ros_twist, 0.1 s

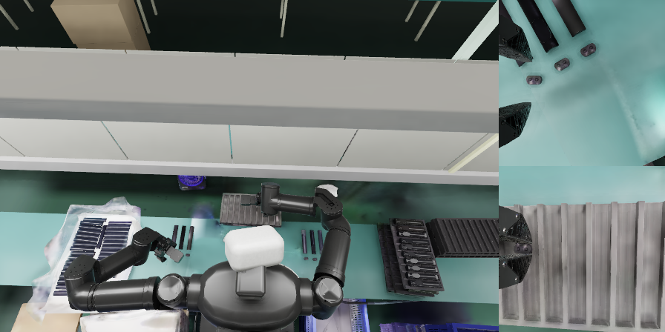R 449 -76 81, 10 -1 -100, 99 -2 10, 11. L 225 417 35, -1 0 -100, -87 50 1, 50. Camera -83 7 1436, 52 1 -85, 3 -100 1

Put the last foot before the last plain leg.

right_twist: {linear: {x: 0.005, y: 0.006, z: 0.013}, angular: {x: 0.00, y: 0.00, z: 0.00}}
right_gripper: {position: 0.000}
left_twist: {linear: {x: 0.009, y: 0.001, z: 0.014}, angular: {x: 0.03, y: -0.06, z: 0.00}}
left_gripper: {position: 0.059}
